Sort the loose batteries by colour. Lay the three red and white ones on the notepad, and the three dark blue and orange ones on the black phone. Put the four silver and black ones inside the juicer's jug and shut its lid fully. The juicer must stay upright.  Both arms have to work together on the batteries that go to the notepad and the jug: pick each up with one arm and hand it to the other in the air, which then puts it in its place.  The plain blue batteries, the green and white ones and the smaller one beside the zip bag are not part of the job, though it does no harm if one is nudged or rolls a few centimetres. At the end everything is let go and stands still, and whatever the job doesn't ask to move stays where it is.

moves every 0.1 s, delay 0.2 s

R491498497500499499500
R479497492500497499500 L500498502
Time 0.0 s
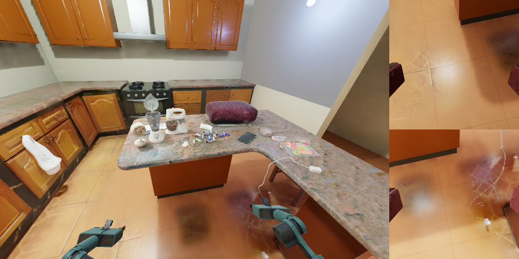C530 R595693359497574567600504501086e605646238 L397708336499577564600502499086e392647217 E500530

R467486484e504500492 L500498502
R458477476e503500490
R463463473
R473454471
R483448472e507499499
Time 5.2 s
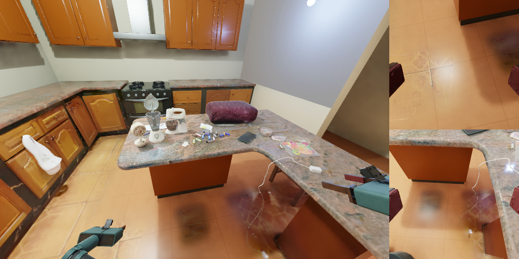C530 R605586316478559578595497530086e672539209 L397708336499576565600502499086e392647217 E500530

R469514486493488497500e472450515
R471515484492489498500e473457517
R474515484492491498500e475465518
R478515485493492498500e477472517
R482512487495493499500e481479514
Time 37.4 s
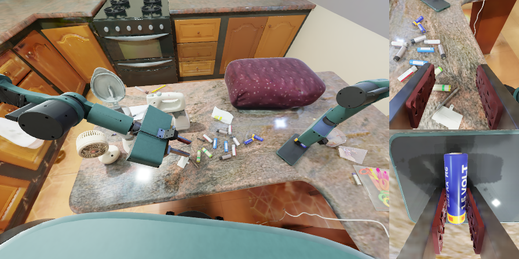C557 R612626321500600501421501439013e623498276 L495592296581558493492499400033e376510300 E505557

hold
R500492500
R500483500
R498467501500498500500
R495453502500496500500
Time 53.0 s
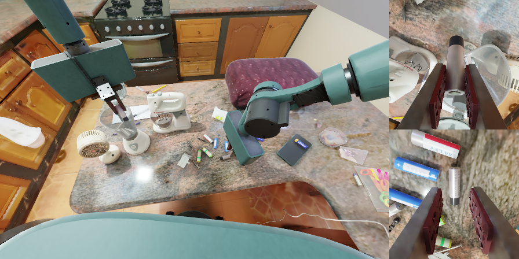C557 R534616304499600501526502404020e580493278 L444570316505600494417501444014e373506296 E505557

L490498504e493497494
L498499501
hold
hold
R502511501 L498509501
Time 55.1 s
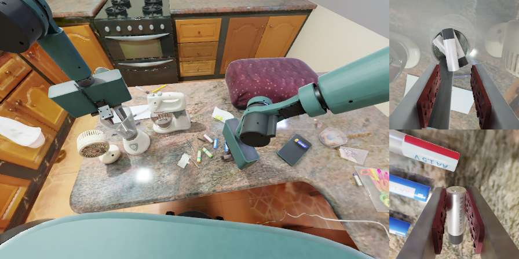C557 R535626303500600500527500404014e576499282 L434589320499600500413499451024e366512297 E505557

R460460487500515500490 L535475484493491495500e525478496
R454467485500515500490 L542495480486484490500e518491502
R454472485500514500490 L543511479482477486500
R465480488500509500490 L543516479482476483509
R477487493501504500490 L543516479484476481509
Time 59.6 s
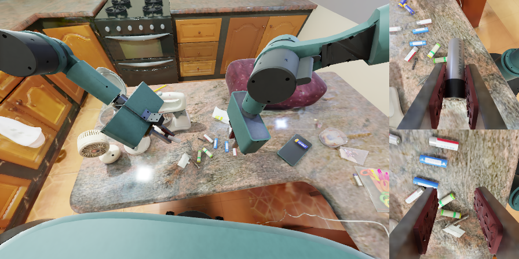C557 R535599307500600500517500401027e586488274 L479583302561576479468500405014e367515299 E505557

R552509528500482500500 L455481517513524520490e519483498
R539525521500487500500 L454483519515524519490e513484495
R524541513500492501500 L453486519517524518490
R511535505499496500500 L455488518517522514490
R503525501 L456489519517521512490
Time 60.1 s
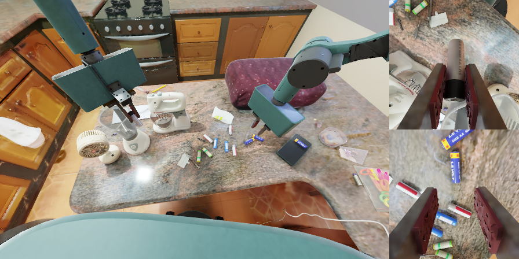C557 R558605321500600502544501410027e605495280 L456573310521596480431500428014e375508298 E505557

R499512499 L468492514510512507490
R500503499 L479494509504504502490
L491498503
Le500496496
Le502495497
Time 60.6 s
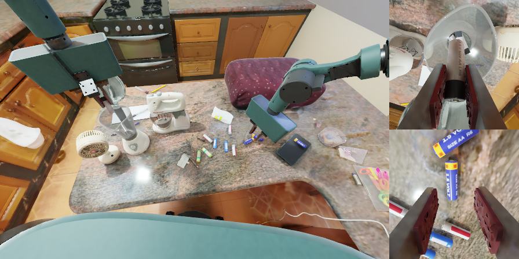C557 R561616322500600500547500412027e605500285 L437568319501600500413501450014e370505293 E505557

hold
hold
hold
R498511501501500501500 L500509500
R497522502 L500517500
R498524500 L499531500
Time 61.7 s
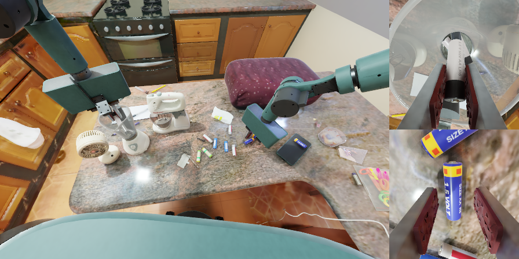C557 R560627322499600501547501412027e602505289 L436585319501600500413501450014e367510295 E505557

R500504500500499500490 L500507500500500500514
R500502500500499500490 L500503500500500500510
R500500500500500500485
R500499500500500500488
R500489499500500500494 L500490500
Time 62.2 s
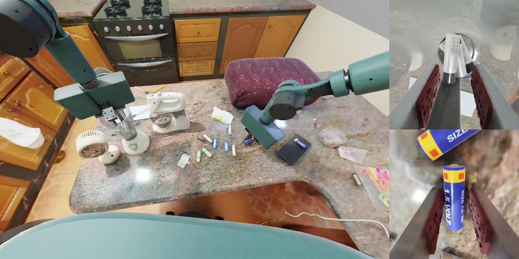C557 R560629322499600501548501412019e602507290 L436590319500600500413500451025e368511296 E505557

R500479499500500500494 L500481500
R509469498500512500494 L500466500
R519461497500524500490 L500452499
R530472495501532500490 L500451499500488500500
R539486492501536500490 L501455500500476500500
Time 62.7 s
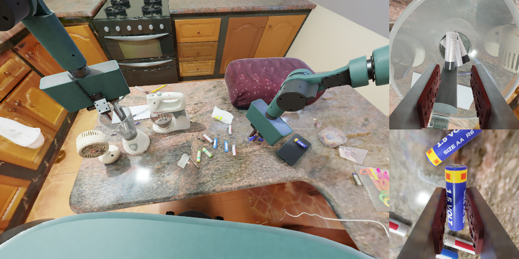C557 R562622322500600501541501409013e604502287 L436582319500600499413499450024e368508294 E505557

R542495492500536500490 L500461503501470500500e512471478
R542501491500536500490 L499466503501467500500e512473478
R542502491500537500490 L498469510501466500537
R542502491500537500490 L497473516500467500537
R542502492500536500490 L494480523500467500522
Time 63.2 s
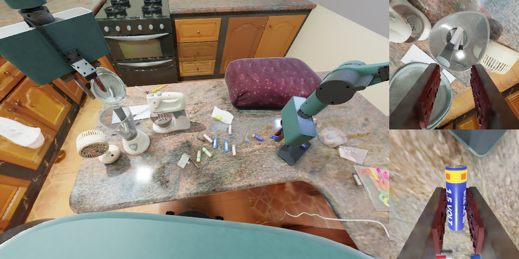C557 R581614318500600501475501403013e612492275 L436559320500600500443500418024e373494285 E505557

R541502492500534500490 L493486528500466500500
R532502493500522500490 L493492528500467500500
R525501494500511500490 L493496528500469500500
R513500497500505500490 L494497524500479500500
R503500499 L495498520500489500500
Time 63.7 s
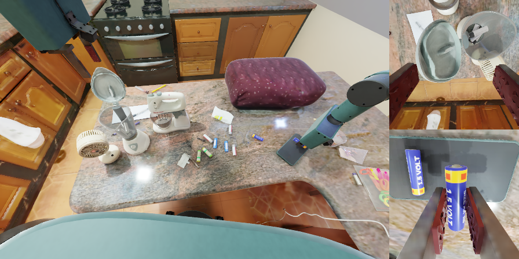C557 R603616314501600501424501435013e618489268 L433550332500600500505500400061e382489283 E505557

L498500510500495500500
L500501502
hold
hold
hold
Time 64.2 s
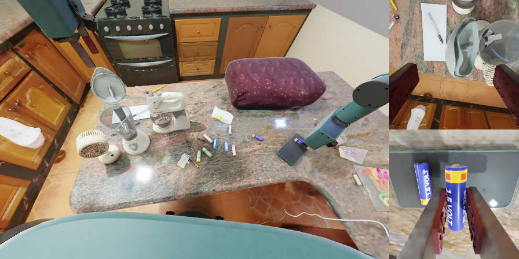C557 R606616313501600501421501438013e620489268 L431548341501600500527500404061e386490285 E505557

R501508500 L500508500
R501517500 L499516499
R501521500 L500525499
R500522499 L500532500
R500516499 L500527499500501500492
R500510500 L500519498500501500492
R500505500500500500514 L501507495500500500486
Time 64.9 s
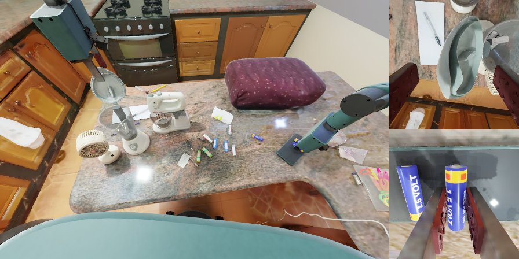C557 R606624313500600501421501439013e619492273 L431560340501600500526500403059e383491286 E505557

R500502499500500500512 L502498493500500500488
R500501500500499500505 L503492490500500500491
L503489487500500500494
R500491500 L504489484502500501500
R500481500 L506490482504500501500
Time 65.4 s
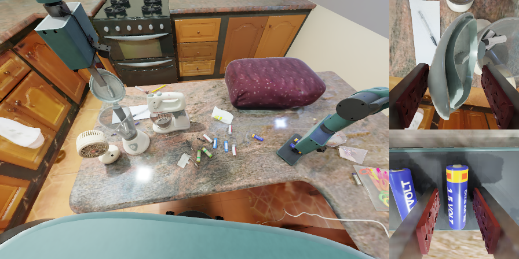C557 R606626313500600501421501438025e619493273 L432561337500600500526500403040e381491285 E505557

R498465501500490500500 L506494479505500501500
R495452503500481500500 L506498478506500502500
R483460509501472500500 L506503479508500502500
R473472512500465500500 L506507480509500502500
R466485515500464500500 L505511481509500503509
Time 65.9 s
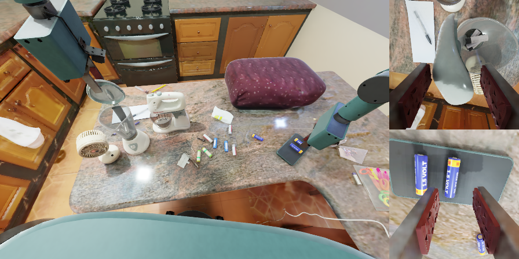C557 R604611313500600501436501423025e622488266 L435559326498600508526509404039e379485276 E505557

R462494517500464500500 L504515482509500503509
R461497517500463500500 L503516486509501502513
R461498517500463500500 L503516490509501502510
R461499517500464500500 L502515493508500502513
R460499517500464500500 L501514496507500502510
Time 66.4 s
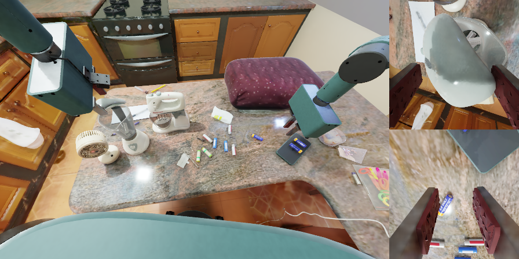C557 R587604320500600501495501400025e620490271 L437565317494597523526524406055e379481267 E505557

R461499516499464500500 L500511498505501502507
R461498517499464500500 L500509498503501501500
R461498517500464500500 L502504493500500500500
R459499517500463501500 L504499487e504496492
R460500516500464500500 L505494485e504495488
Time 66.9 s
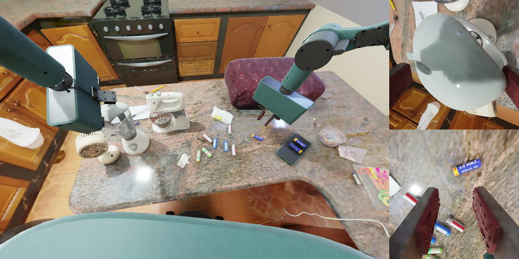C557 R564603331500600501567501425025e610500284 L438573314491594534524535409072e382478263 E505557

R459500516500464500500 L506489486
R467519513500472500500 L521495483499503492500
R473538511500482500500e470525515 L536503480498506484500
R487534505499491500500e479516508 L544513484496510476500
R496525500 L549520490495513470500
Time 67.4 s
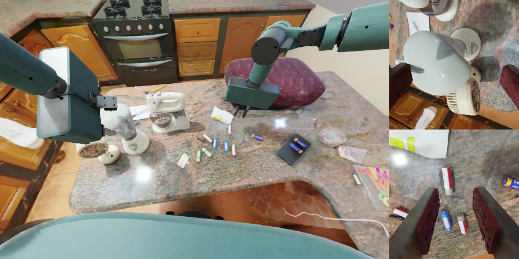C557 R544607340499600501597501478025e598512294 L445570305500595533524532408072e381478260 E505557

R500513500 L550521491494514468460
R499503499 L551520491493515468460e477529537
R500500500 L550520491492517469476e485537547
L550520490491518470493
L546524491492514476500
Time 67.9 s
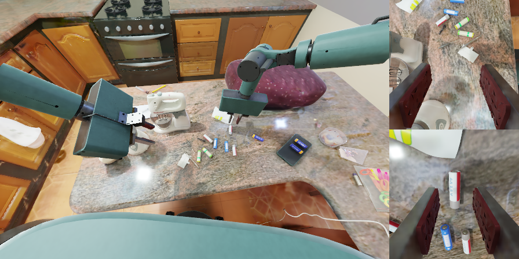C557 R542617340499600500598501482025e593517296 L472580299558580515511511401038e368491275 E505557

L543525493493511482500
Re496496498 L531521494496507491500e523526533
Re496496498 L519516496498501498500
L509507499
L502502500
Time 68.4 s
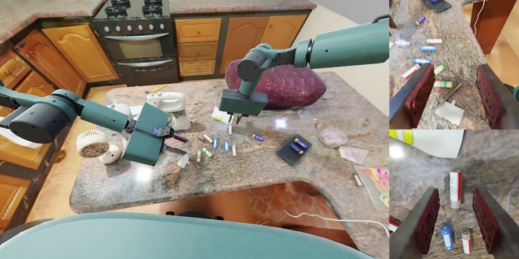C557 R542616340499600500598501483025e592516296 L493591296582557493492500400033e371512299 E505557

hold
hold
R500511499500501500500
R499522499501502500500
R499523499
R500521499
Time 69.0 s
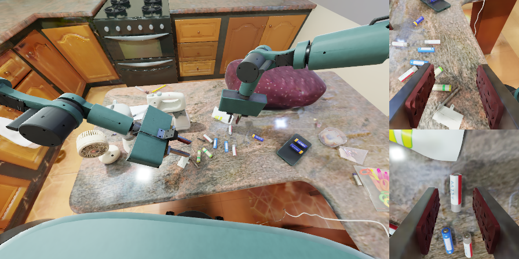C557 R542618341499600501598501482025e592516296 L495592296582557493491500400033e376509300 E505557

R500515500
R500509500
R500507500
R500507500
R500504500500500499492
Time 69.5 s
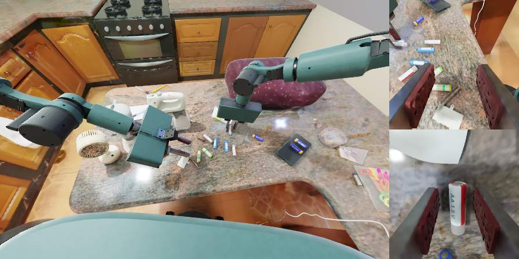C557 R542628340499600501598501480025e590521298 L495592296582557493491500400033e376509300 E505557

R500502500500500500492
R500500500500500500486
R500499500500500500488
R500490500500500500494
R500482500500500500494
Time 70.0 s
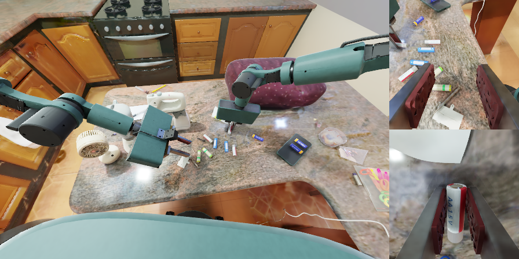C557 R541629340499600501598501481014e590521298 L495592296582557493491500400033e376509300 E505557

R495468495500508500494
R492457489500516500490
R485461480501525500490
R478470471500532500490
R474478466500533500490
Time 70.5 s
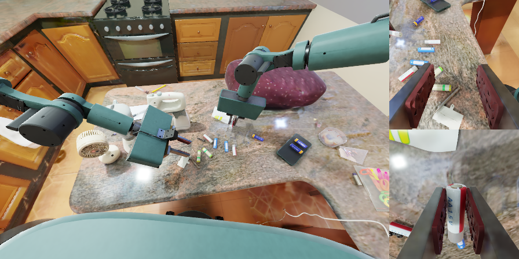C557 R539615337500600501593501462014e589512293 L495592296582557493491500400033e376509300 E505557

R473485464500533500490
R472486462500533500490
R472486463501533500490
R472487463501533499490
R472486463500533499490
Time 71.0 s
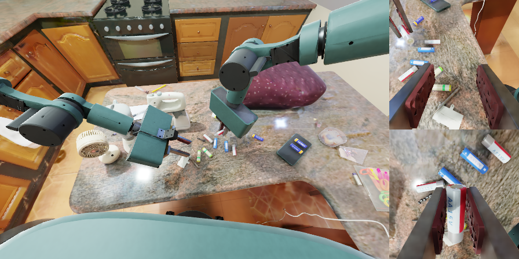C557 R526605319499600500556501417014e578498282 L495592296582557493492500400033e376509300 E505557

R472487464500531500490
R473488466500528500490
R480491473500517500490e490493485
R487494482501506500490e499497496
R494497492
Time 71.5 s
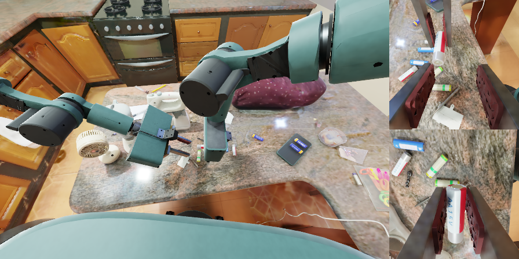C557 R509598298500600501495501400013e562489265 L495592296582557493492500400033e376509300 E505557

R498499498
hold
hold
L505504500
L510507499
L514511499
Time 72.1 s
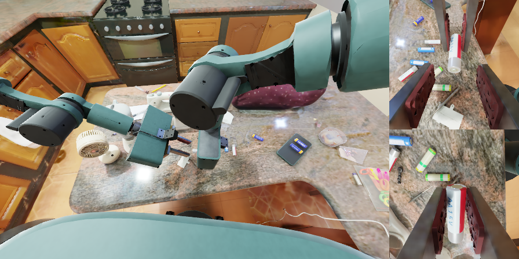C557 R507597295500600501491501400013e562489264 L495593295582557493491500400033e377509300 E505557

Re504502506 L517513499
Re505502507 L513510499
L508507499
L504504499499500500475
L501501500499500500475
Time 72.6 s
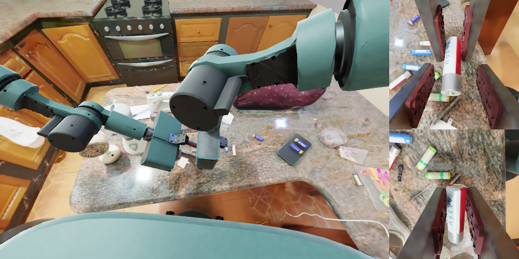C557 R507597295500600501491501400013e563489265 L502598295582557493491500400033e389507302 E505557

L500500500500500500489
L500500500500500500494e503497499
L500500500500500500494
L501500500500500500495
R501500500500500500515
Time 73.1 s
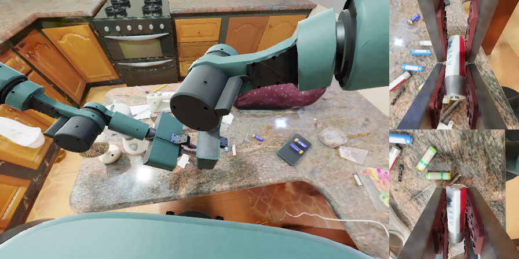C557 R507597295500600501491501400013e563489265 L502599295582557493492499400014e390507303 E505557

R501500500500500500515
R511499501500500500507 L492494501
R521499502 L486488501
R528501506499512500500 L475475510500499500490
R531503510500525500500 L465464517
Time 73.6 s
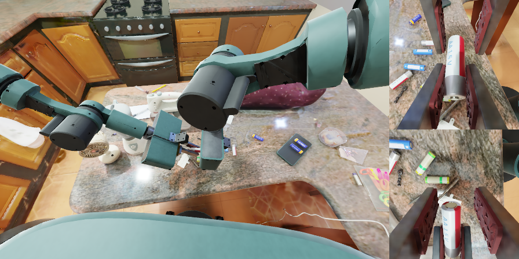C557 R509597294500600500491500400027e564488266 L501598296582557493492499400014e389507302 E505557

R528504512500532500500 L464458527501495499490e428542484
R525504511500535500500e511496500 L465458534500492499490e450523478
R523504510500536500500e512498502 L463463537499493500490
R523504510500535500500 L461470540499493500490
R523505511500535500500 L458478541500493500490
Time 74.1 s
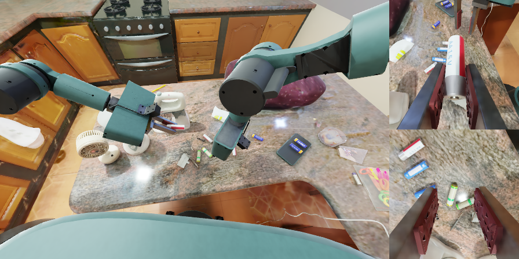C557 R525599300500600500441500419027e572485264 L483577307582558498498500400014e354524295 E505557

R523505511500536500500e511499503 L455484544500493500490
R522508510500536500500e512501507 L455492544499492499490
R520512509500536501500 L454498545499492499490
R516523507500530500500 L455504545500493500490e489508489
R511532505500525500500 L455509545500493500490e492506491
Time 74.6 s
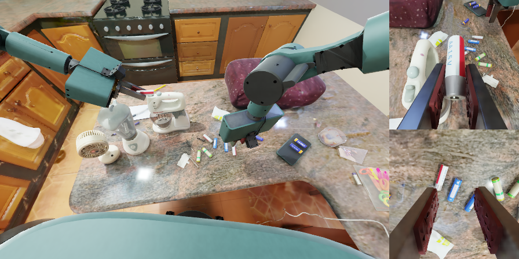C557 R537602306500600501403500476027e575485266 L459568331582557508511500401014e340534286 E505557

R505530501500513500500e502514519 L456516543499492500490
R501525500e508514521 L458524541499492500490
R500514499 L462535537500494500490
R501504499 L465544534499495500490
L471550528499497501490
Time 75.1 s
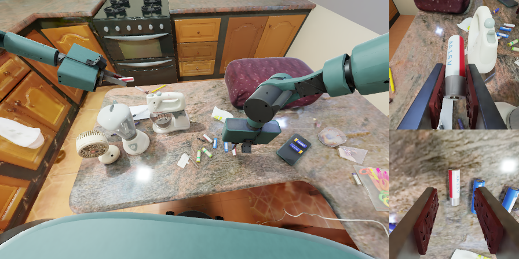C557 R541616308499600501400499506027e574490272 L436577354580557519523500403014e336540282 E505557

Re509502506 L475554525
Re510502506 L483557517
L490559509
L495543503
L499529499
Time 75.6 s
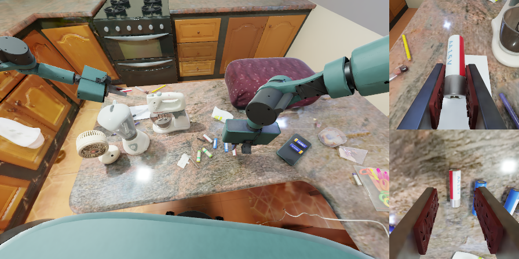C557 R541616308499600501400499506027e576491274 L423601367579557523527501404014e337550285 E505557

L500513500
L500504500
hold
hold
hold
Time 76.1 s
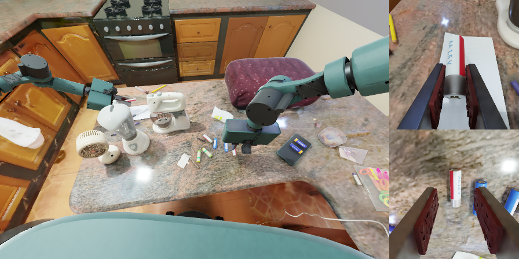C557 R541616308500600501400499506027e576491274 L422614367579557521526499403014e339555287 E505557

R499511499 L501511500
R499522499500499500500 L501522500
R500522499 L501527500
R500520499 L501528500
R500514500 L500520499e502518500
